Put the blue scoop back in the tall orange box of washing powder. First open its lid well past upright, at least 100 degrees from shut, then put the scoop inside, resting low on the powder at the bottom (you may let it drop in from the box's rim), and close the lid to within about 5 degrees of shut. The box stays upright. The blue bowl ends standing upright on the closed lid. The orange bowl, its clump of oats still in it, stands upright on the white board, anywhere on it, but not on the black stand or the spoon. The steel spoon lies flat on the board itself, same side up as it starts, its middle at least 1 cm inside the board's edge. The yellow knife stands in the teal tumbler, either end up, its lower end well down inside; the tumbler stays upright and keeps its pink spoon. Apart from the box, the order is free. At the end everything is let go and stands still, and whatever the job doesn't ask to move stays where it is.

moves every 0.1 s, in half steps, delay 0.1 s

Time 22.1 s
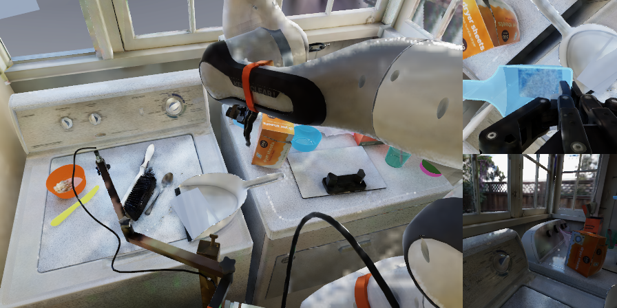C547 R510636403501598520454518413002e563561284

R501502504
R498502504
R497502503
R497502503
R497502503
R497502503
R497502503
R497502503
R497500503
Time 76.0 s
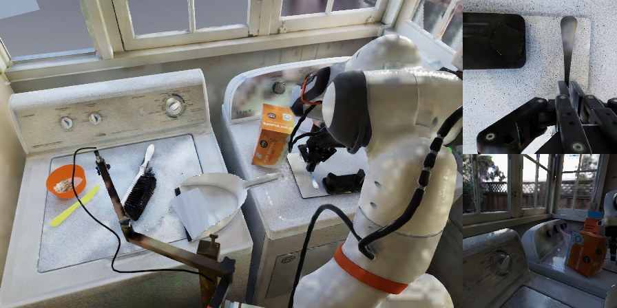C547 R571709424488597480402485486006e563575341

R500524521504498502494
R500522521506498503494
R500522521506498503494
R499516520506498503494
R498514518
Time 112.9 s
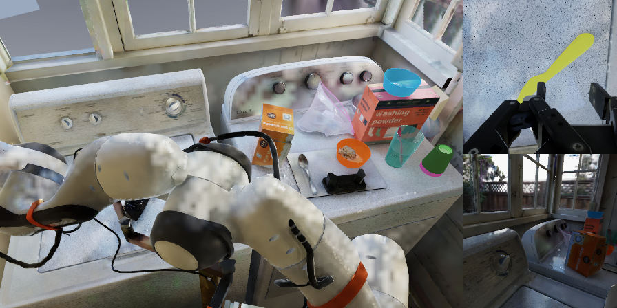C547 R379696384498594534400500495048e491609322

R504494502509502495500
R506498500504500496500
R504500502
R503500503
R503500503
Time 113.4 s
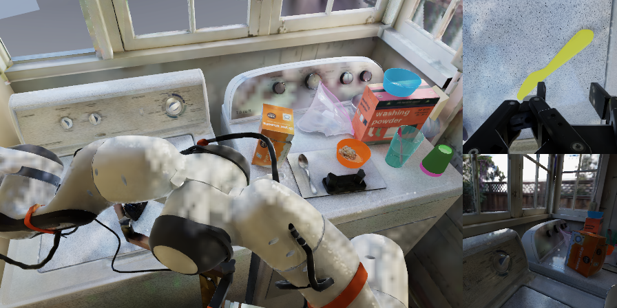C547 R379696384500593537400502495048e491609321

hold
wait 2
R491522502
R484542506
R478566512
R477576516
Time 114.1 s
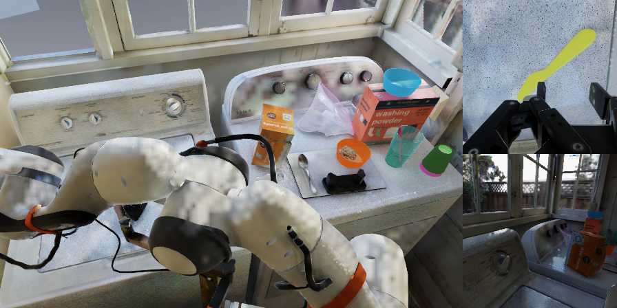C547 R379699385501593537400503496048e490612322

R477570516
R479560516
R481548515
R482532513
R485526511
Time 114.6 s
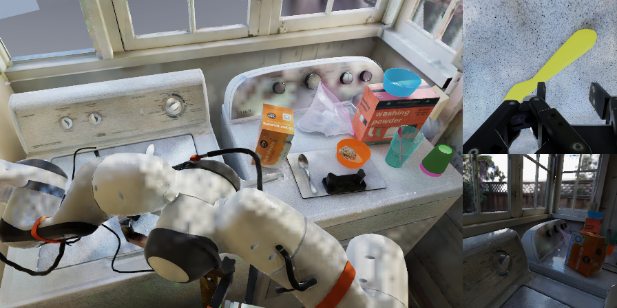C547 R378710386503593537400504496048e487620323

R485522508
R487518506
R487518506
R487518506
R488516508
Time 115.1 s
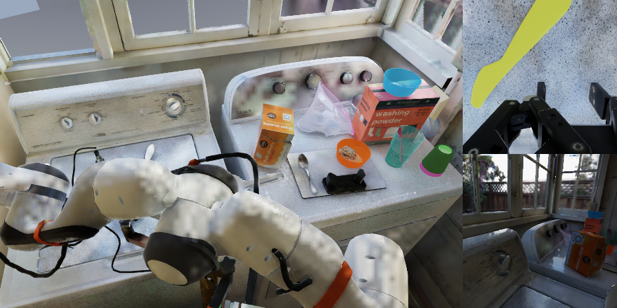C547 R378714386503593537400504496048e486624323

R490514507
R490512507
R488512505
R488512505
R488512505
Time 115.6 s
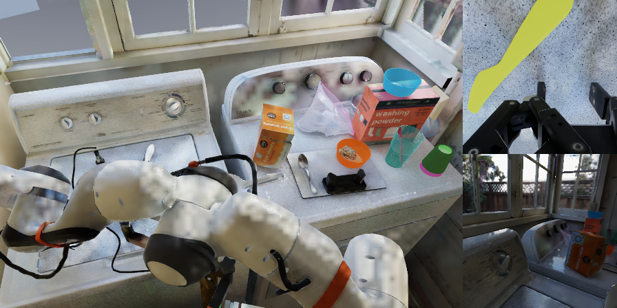C547 R377716386503593537400504496048e486625323

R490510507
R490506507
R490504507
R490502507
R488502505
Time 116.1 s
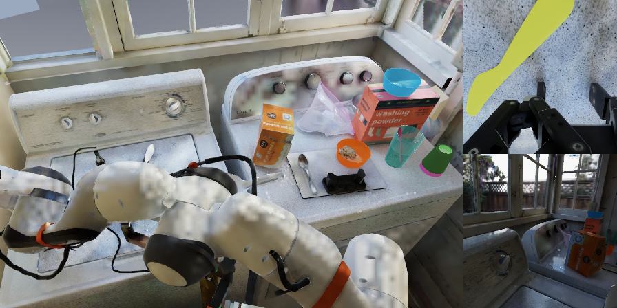C547 R377717387502593537400504495048e486626324

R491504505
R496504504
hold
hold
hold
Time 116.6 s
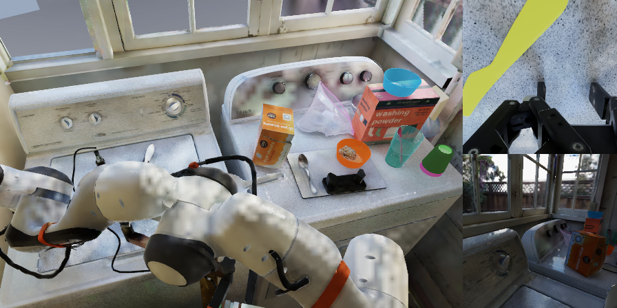C547 R376717388500593537400502495048e486626324

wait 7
R500492494499506501500
R500484492497512503500
R505470485493522504500
R508460479488532505500
R517460465484540506500
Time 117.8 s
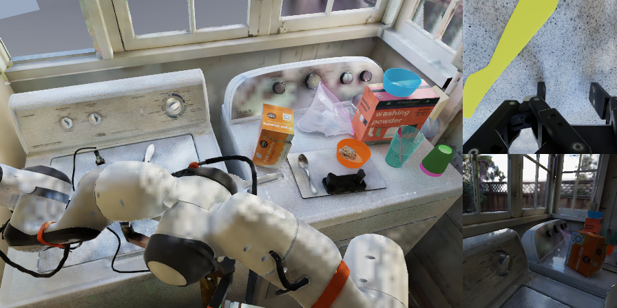C547 R376715387500593537400499504048e486626324

R524460454481544506500
R531470442478546506500
R539478433478548506500
R546486429477546504500
R552490429479542503500
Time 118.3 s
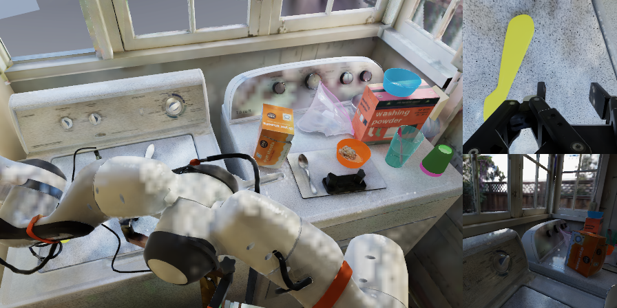C547 R376712381502596528405492531048e487622323

R549490437482534500500
R547488444484530501500
R544488450487526501500
R539488454487522501500
R535488458487520501500
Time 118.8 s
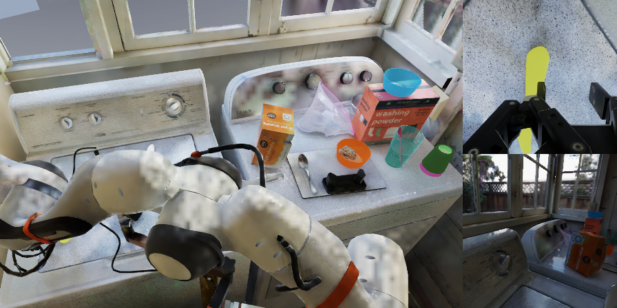C547 R380712374504598521413493549048e488616322

R532490463490516501500
R530490465490514501500
R530490465490514501500
R527490465490514501500
R524488470491510502500
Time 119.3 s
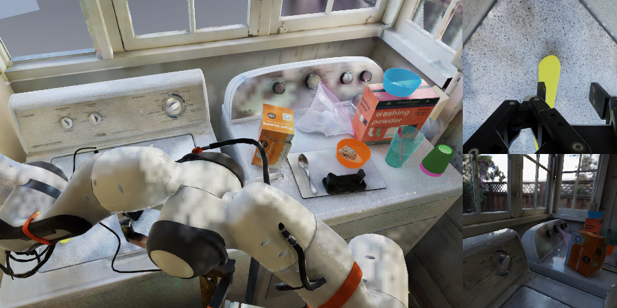C547 R382712370505598518417494556048e489613322

R523488474493506501500
R521488478493504501500
R521490481494504500500
R521490481494504500500
R519490483494502500500
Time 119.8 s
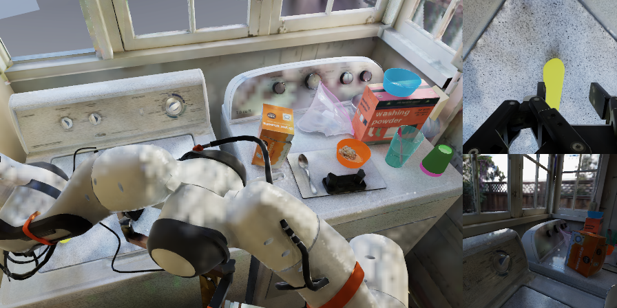C547 R383712369504599516419493558048e490611321

R521492484
R519498488
R516504494
R510508499
R504510502
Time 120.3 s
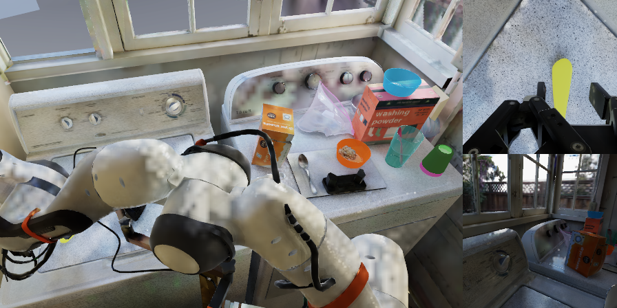C547 R385710367504599514419495559048e491607321

R498506504
R496502504
R494500503
R493500501
R493500501
R494500503
R494500503
R494500503
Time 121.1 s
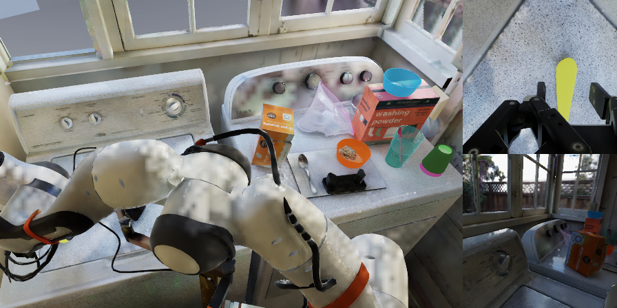C547 R386710367505599514419495559048e491607321

R494500503
R496502501
R497502503
R499504501
R499504501
R500504500
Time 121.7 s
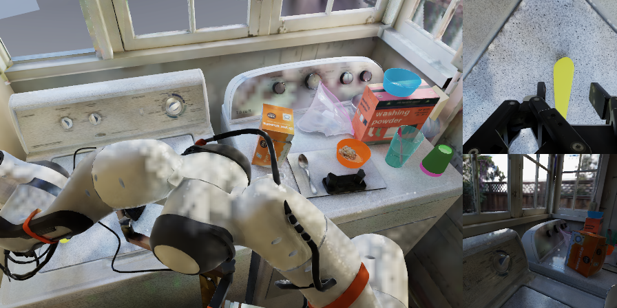C547 R385710367504599515419495558048e491607321

hold
hold
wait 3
R503510503
R505520506
R504524507
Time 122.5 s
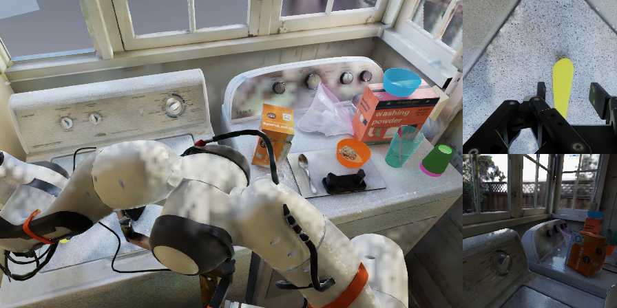C547 R385711367504599515419495558048e491608321

R502524509
R498522507
R497518506
R496516504
R494514505
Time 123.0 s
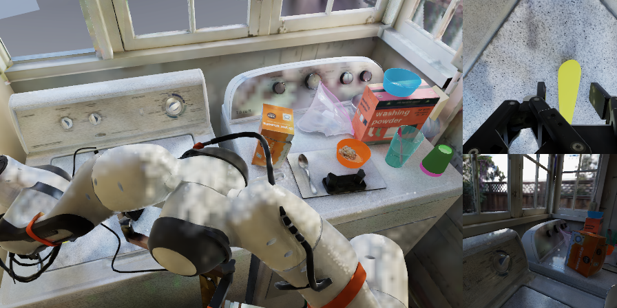C547 R386715368506599514419497559048e490610321

R494512505
R493510507
R493510507
R493510507
R493510504
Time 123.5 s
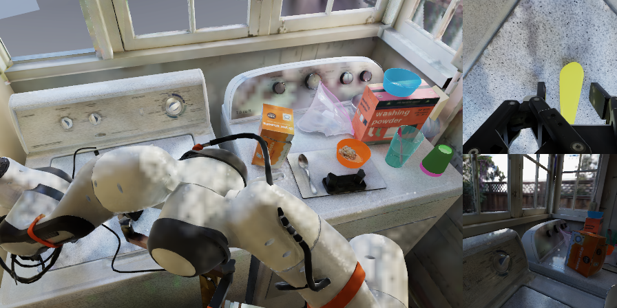C547 R387717368506599514419497559048e490611321

R493508504
R493506504
R494504505
R494502505
R496502504
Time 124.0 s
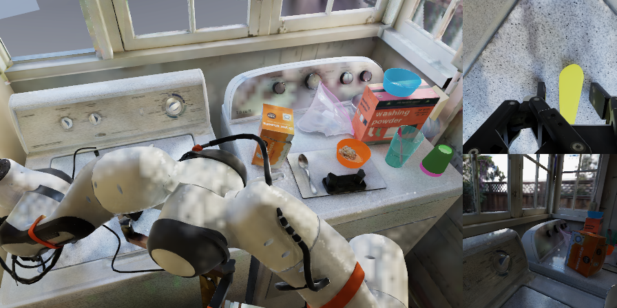C547 R386717368505599514419496559048e490611322

R498502504
hold
hold
hold
hold
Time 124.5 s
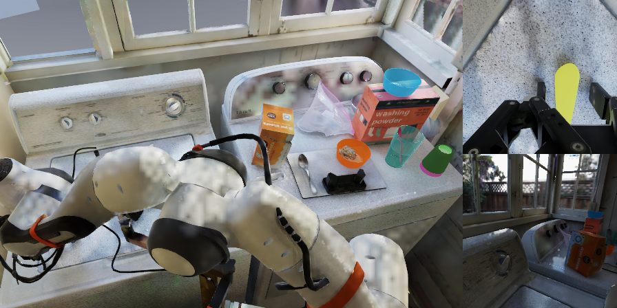C547 R385718369504599514419495559048e490612322

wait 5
R502502496
R502504496
R503504497
R503506497
R503506497
R503506497
R503506497
R503506497
R503506497
R503506497
R503506497
R503506497
R503506497
R503506497
R503506497
R503506497
R503506497
R503500497
R503494497
R503494497500500500491
R503494497500500500491
R503496500500500500485
R504498502501500499492
R506500503501500499484
R506502503501500499490
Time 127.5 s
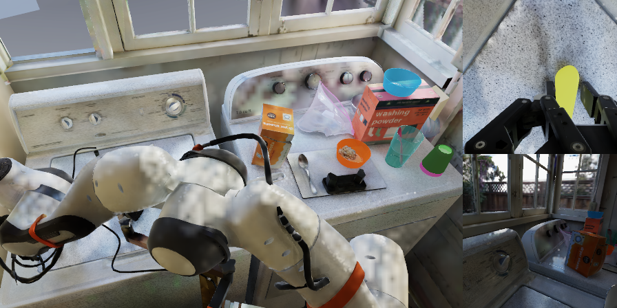C547 R385717368504599514419495558028e490611322

R506502503501500499472
R505502506501500499478
R505502506501500499478
R505502506501500499478
R504502504
R504502504
R505502506
R504502504
R504502504
R504502504
R504502504
R504502504
R504502504
R504502504
R504502504
R504502504
R504502504
R504502504
R504502504
R504502504
R504502504
R504502504
R504494504
R504486504
R507478496501490499490
R510470491501482499490
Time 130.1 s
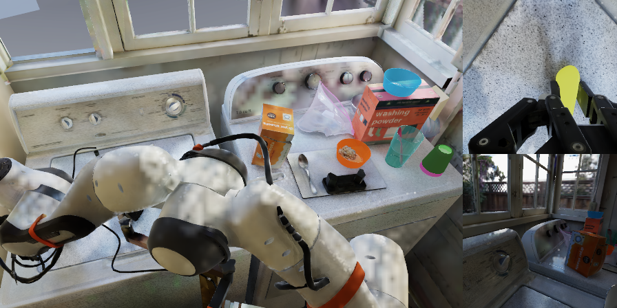C547 R385717368504599514418495558022e490610322

R519472461501468499490
R527472435501460499490
R524472440501468499490
R532472431501464499490
R535472425503460500490
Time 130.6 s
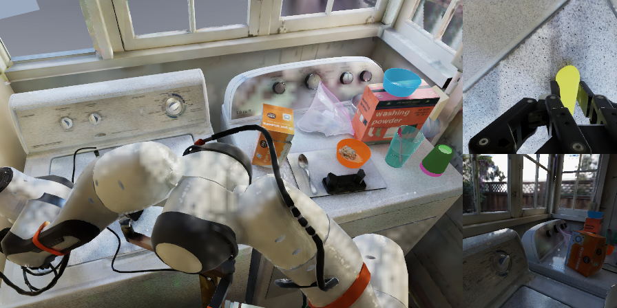C547 R388717360502599514409496541022e493604320

R530472441503466500490
R535472434503464500490
R535472428503460500490
R530472443503468500490
R532472436506464500490
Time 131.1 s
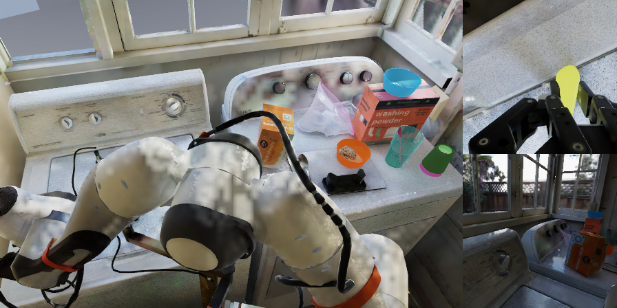C547 R392717346498599514402495518022e497596317

R532472431506460500490
R526474445506466500490
R527474443504466502490
R524472449504468502490
R522472453504470502490
